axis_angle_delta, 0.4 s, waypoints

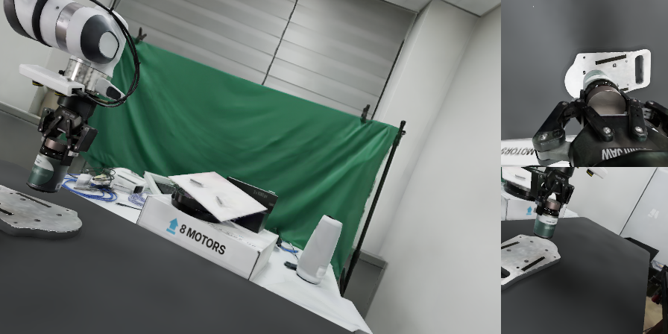R 631 183 165, 0 1 -100, 4 100 1, 63. Camera 82 -362 327, 98 21 -2, 20 -90 38

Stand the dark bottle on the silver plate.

position: 1.9 2.1 -2.3; rotation: -0.96 -0.19 0.19 0.6; gripper: 2.4
